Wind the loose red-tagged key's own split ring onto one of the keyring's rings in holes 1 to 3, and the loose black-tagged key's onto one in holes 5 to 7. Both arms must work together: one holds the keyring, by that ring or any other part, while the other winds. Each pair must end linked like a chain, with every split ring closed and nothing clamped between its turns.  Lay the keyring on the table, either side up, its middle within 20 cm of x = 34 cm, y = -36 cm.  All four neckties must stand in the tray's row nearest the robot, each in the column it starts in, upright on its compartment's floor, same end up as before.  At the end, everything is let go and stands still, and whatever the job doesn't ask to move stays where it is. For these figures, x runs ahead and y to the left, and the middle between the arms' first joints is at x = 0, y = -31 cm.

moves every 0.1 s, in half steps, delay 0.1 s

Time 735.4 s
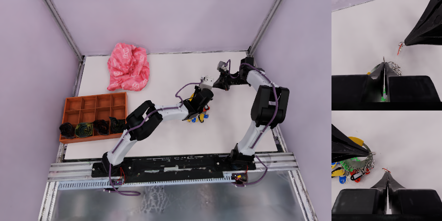C562 R561711402417549528531498595002 L548713397530529591595502468002

L505500496513494496499
L504496493510496497499
L503496491508498498499
L503500489506498498499
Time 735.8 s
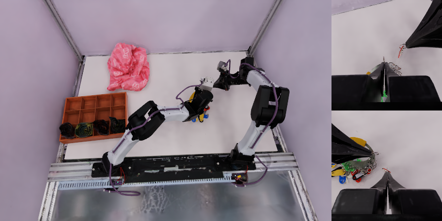C562 R561711402417549528531498595002 L548713398528525593595502470002

L505502488
L505502488
L503502491
L501506496
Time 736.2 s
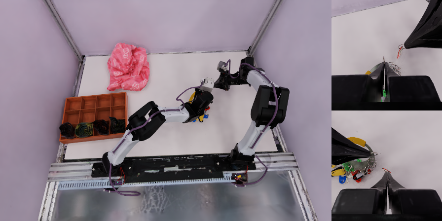C562 R561711402417549528531498595002 L549712396528522593596501471002

L498508499
L498506501
L498506501
L498506501
L498506501
L498506501
L498504501
hold
hold
L498504501
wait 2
L500504500499500496499
L500504500497500490499
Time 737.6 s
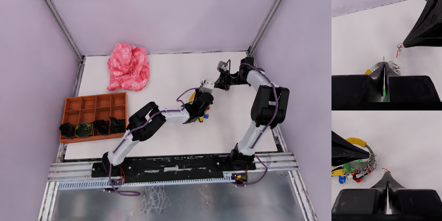C562 R561711402417549528531498595002 L549713396528522593596502471002

R496500501 L502502499495500483499
R494500502501500502499 L504498501494500475499
R490502503499500504499 L509492501493500464499
R489502504 L511486503495500456499
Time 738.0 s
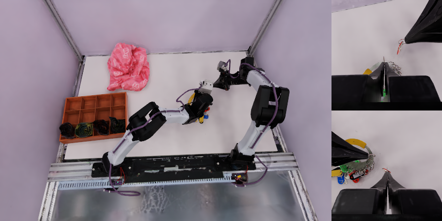C562 R561711402417548528531497595002 L548716395528524593596497472002

R484504503496500507499 L514480504494500445499
R480506502494500508499 L514474506494500439499
R475508501493498511499 L515468508493498435499
R471508501493498511499 L517462509494498433499
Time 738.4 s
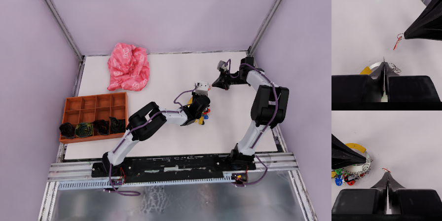C562 R561711404417547529532498595002 L549718394532524592594479473002

R473506500495496510499 L519458507496500445499
R476502497496498507499 L519456507497500442499
R479500494495498506499 L519458507496498440499
R481500491495498506499 L517460507495498435499
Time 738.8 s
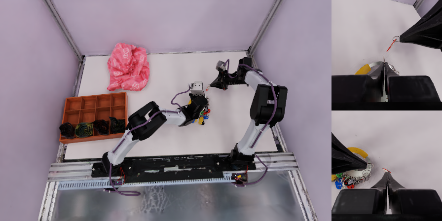C562 R559712404415545528532500595002 L550718394534521591588459476002

R480498489 L517462509494498433499
R480496489 L514464510498498446499
R482496489 L512466511500498460499
R481492491 L509468510502500472499
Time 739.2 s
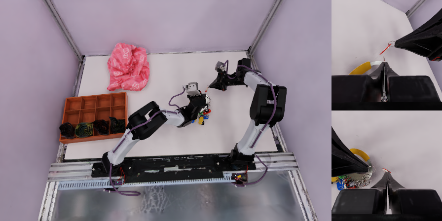C562 R557714403415545527531502595002 L551718394536518592579442480002

R481488491 L507466508504500478499
R483486493 L505468509505500482499
R486484494 L505470509504500484499
R489480497 L505474509504502486499
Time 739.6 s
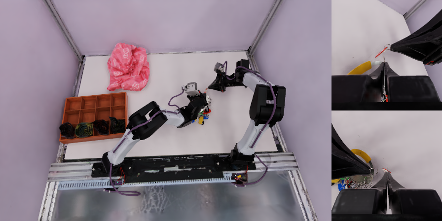C562 R556715402415545526531504595002 L552716394537515592576438480002

R489480497 L502480508503500491499
R489480497 L502484506503500495499
R491480497 L502490501
R491480497 L502494499
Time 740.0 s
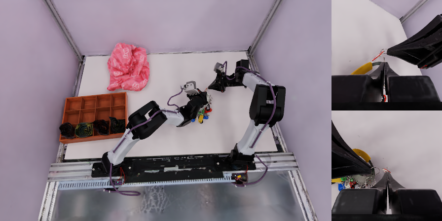C562 R556715402415545526531504595002 L552714395538513592573435479002

R493482498 L502494499
R496488499 L502496499
R498496499 L502496499
L502496499
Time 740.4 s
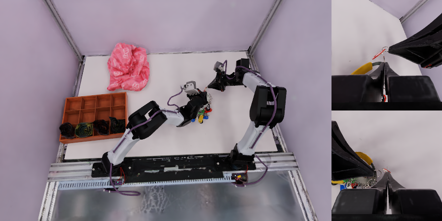C562 R555712402414544527531502595002 L552714395538513592573435479002

R502504499 L502496499
L500496500
L500496500
L500496500
L500496500
hold
L501496502
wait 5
R500502500
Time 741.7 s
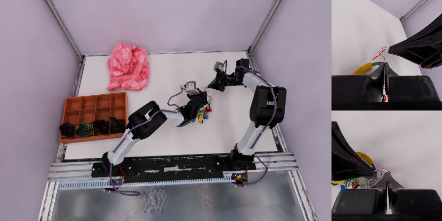C562 R555712402414544526531502595002 L552714395537513592573435479002

R499504498
R498504499
R497506497
R497508497
R494508495
R494506495
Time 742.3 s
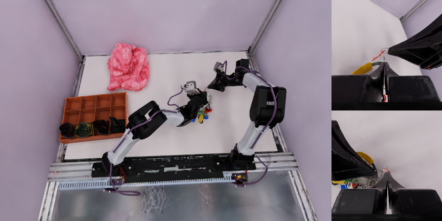C562 R555713401414544526531503595002 L552714395537513592573435479002

R493504496
R493504496
R493500496
R493496496
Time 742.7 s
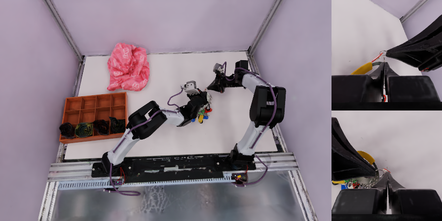C562 R554714400414544526530504595002 L552714395537513592573435479002

R495494497
R496492499
R496490501
R496490501
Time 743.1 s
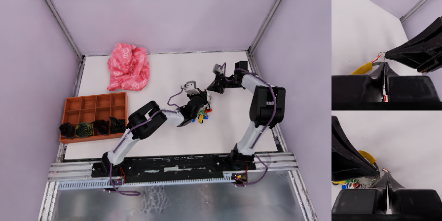C562 R554715400414544525530504595002 L552714395537513592573435479002

R496490501
R496490501
R498492501
hold
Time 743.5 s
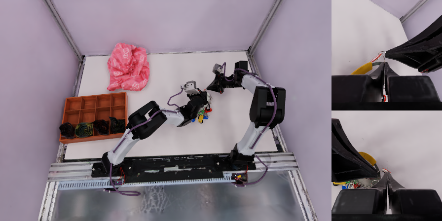C562 R554713400414544526530503595002 L552714395537513592573435479002

hold
R502504499
R502504499
R502504501
R502504501
R502504499
R502504499
R502504499
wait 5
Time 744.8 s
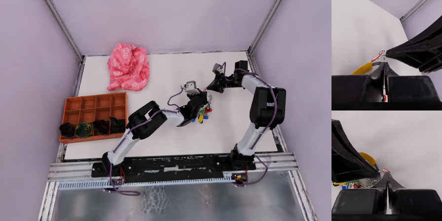C562 R554713400414544526531502595002 L552714395537513592573435479002

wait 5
R499500498
R499500496
R499500496
R499498496
R498498494
R496496495
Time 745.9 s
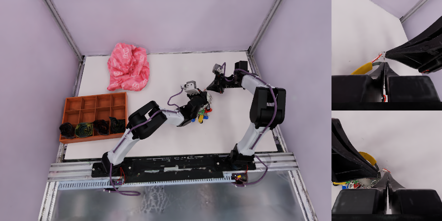C562 R554714399414544527531502595002 L552714395538513592573435479002

R496494493
R496492493
R495492491
R495488491
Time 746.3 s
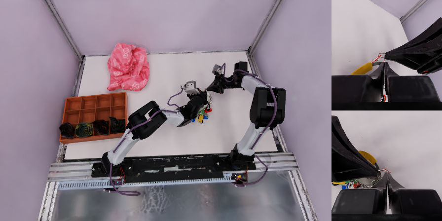C562 R554715399415545527531502595002 L552714395538513592573435479002

R495488491
R493488492
R493488492
R493490492
R493490492
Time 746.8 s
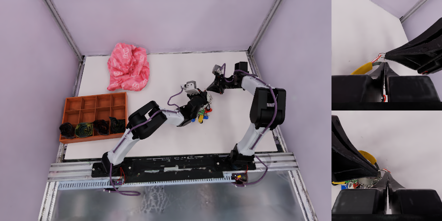C562 R554714399415545527531501595002 L552714395538513592573435479002

R494492494
R492494494
R492496494
R492496494
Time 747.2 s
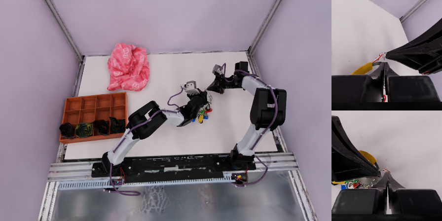C562 R554714399415545528531500595002 L552714395538513592573435479002

R494496494
R494496494
R494496494
R493496496
R493496496
R494496495
R494496495
R494496495
R494496495
R495496497
R495496497
R495496497
R495496497
R495496497
R495496497
R495496497
R497498497
R497498497
R497498497
R497498497
R497498497
R497498497
R497498497
R497498497
R497498497
R497498497
R497498497
R495496497
R495496497
R495496497
R495496497
R493494498
R493494496
R493494496
R493494496
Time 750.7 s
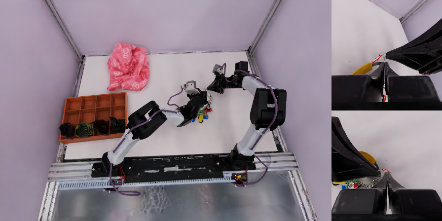C562 R554713399415545528532501595002 L552714395537513592573435479002

R492494494
R492494494
R492494494
R492496494
R492496494 L499504498
R492496494 L499504498
R492496494 L499504498
R492498494 L500506500
R494498494 L500506500
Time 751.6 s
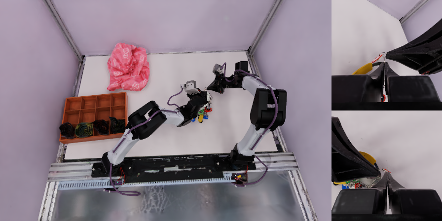C562 R554713399415544528532500595002 L552713395537513592573435479002

R494500494 L500508500
R494500494 L499508498
R494500494 L501508498
R494500494 L501508498
R494500494 L500506500
R494500494 L500506500
R494500494 L500508500
R494500495 L499506498
R494500495 L500506500
R495498497 L500508500
R495498497 L500508500
R496498499 L501506498
R496498501 L501506498
R499498502 L501508498
L500508500
R501500504 L502508499
R501502504 L501510498
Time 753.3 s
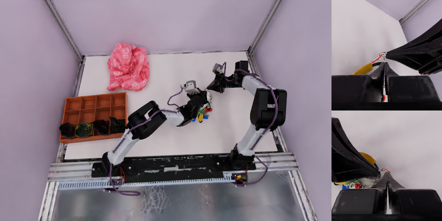C562 R554712399415544528532500595002 L551712396537512592573435479002

R502502506 L501510498
R502504506 L501512498
R502504506 L501514498
R501506504 L503516495
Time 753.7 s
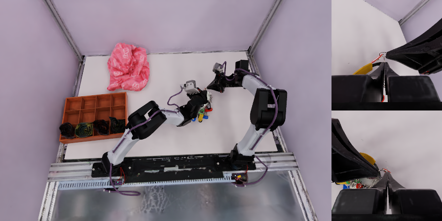C562 R554711400415544528532501595002 L551712396537511592572434479002

R501508504 L501516496
R501508504 L501516496
R501508504 L501516498
R501508504 L501516498
R501508504 L501516498
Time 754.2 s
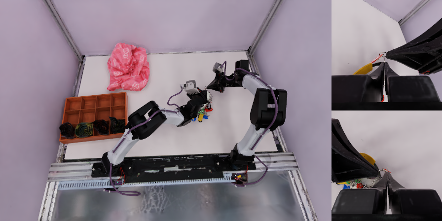C562 R554711400415544528532501595002 L551712396536511592572434479002

R501508504 L501516498
R503508503 L503516495
R502506501 L503516495
R505504503 L503514497
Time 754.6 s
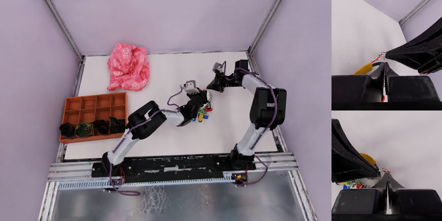C562 R553712400414544527531502595002 L551712396536511593573434480002

R505502503 L501514498
R505502503 L501512498
R505502503 L501512498
R505502503 L503512497
